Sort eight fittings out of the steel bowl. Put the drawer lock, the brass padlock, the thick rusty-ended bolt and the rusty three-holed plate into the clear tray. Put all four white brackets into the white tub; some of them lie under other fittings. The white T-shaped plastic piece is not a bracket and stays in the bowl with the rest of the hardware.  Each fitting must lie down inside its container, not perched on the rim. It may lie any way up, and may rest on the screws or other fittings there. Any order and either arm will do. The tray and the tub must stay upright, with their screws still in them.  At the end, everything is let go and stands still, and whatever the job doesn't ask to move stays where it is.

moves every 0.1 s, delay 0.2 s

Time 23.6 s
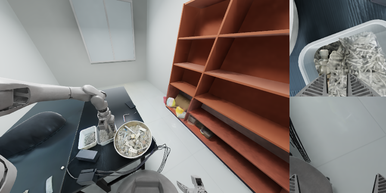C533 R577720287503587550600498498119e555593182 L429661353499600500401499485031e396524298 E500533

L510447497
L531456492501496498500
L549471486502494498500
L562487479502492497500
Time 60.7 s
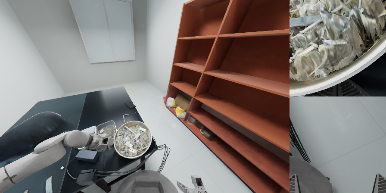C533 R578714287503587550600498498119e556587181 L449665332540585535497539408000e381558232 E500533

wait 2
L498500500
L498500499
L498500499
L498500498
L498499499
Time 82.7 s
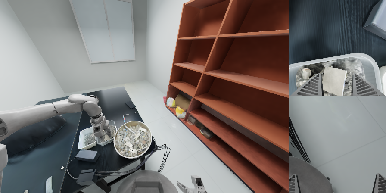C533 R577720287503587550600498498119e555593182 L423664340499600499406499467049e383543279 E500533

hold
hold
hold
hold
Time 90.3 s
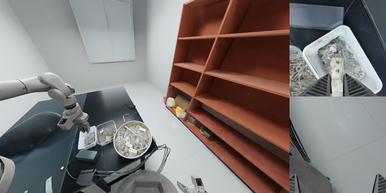C533 R576720287503587550600498498119e555593182 L390650340499600500400499503019e382522277 E500533

L502539498
L502527499e506503514
L502513500e504499509
L502498511
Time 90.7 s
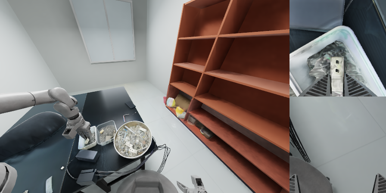C533 R577720287503587550600498498119e555593182 L389667336499600498400500502019e383527280 E500533

L501498505
L501499504
L501499504
L501499503
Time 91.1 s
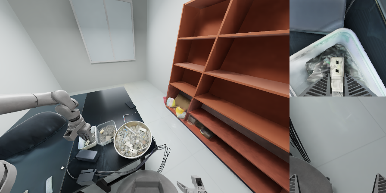C533 R577720287503587550600498498119e555593182 L389667338499600499400499502019e384527281 E500533

hold
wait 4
L500500500500500500514
L500500500500500500512
L500500500500500500511
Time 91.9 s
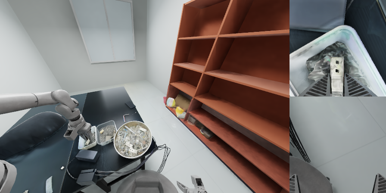C533 R577720287503587550600498498119e555593182 L390666338500600500400500502019e384527281 E500533

hold
hold
hold
hold
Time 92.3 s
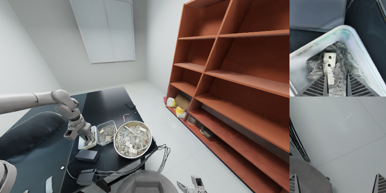C533 R577720287503587550600498498119e555593182 L390666338500600500400500502029e384527281 E500533

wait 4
L500492500
L500483500
L502463499
L502447499
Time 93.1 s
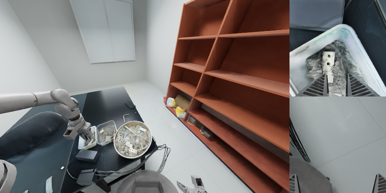C533 R577720287503587550600498498119e555593182 L389663339499600500400499502029e383525280 E500533

L515447508500503499500
L527455515500505499500
L545475525500507500500
L556490531500509500500e527479541
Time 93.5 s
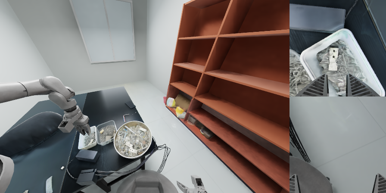C533 R577720287503587550600498498119e555593182 L395644341500600500400500505029e384519280 E500533

L562499533500510500500e534481548
L564494540502511500500
L568499526500511500500
L571502514499511500500
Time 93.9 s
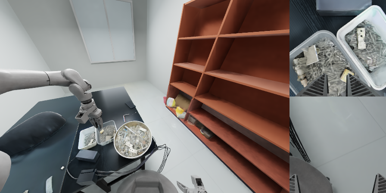C533 R577720287503587550600498498119e555593182 L415642351500600500401500515029e393513291 E500533

L571502504499510501500
L572502496500510500500
L572502491500511500500
L572502489499511500500
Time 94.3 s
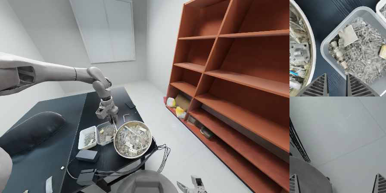C533 R577720287503587550600498498119e555593182 L446641356500600500405500530029e408510305 E500533

L569502480499511500500
L565503470499511500500
L561502460499510500500
L558502455500510500500e521503510
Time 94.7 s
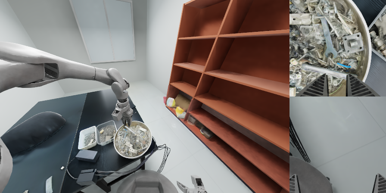C533 R577720287503587550600498498119e555593182 L472641349500600500410500543029e420509311 E500533

L554503456500510500500e521506510
L550507456499509500500
L533512469499506500500
L518515482499504500500
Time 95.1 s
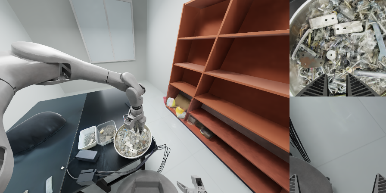C533 R577720287503587550600498498119e555593182 L494642333500600501416500554029e428509314 E500533

L506511492
L502505497
L501502499
L501502499
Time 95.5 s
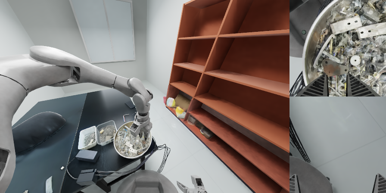C533 R577720287503587550600498498119e555593182 L498645328500600500418500557029e433511316 E500533

L501502499
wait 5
L498503498500500500525
L496505496500500501525
L495507494499500501514
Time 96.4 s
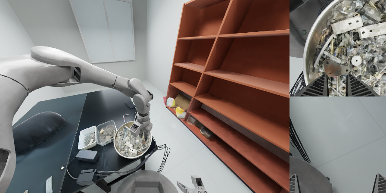C533 R577720287503587550600498498119e555593182 L498646328500600500418500557035e433512316 E500533

L496507496
L497507497
L498507498
L499507498
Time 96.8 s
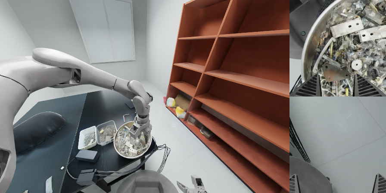C533 R577720287503587550600498498119e555593182 L497648327500600500418500558054e433513317 E500533

L499506499
L499505499
L499505499
L499504499
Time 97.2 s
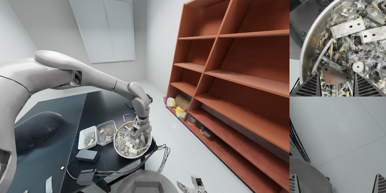C533 R577720287503587550600498498119e555593182 L497650327500600500418500558054e433514317 E500533

L499504500
L499503500
L499502499
hold
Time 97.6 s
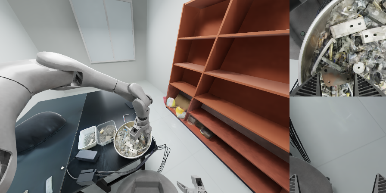C533 R577720287503587550600498498119e555593182 L497652327500600500418500557054e433515317 E500533

hold
L499501499500500500460
L499501499500500500460
L498500500500500500460
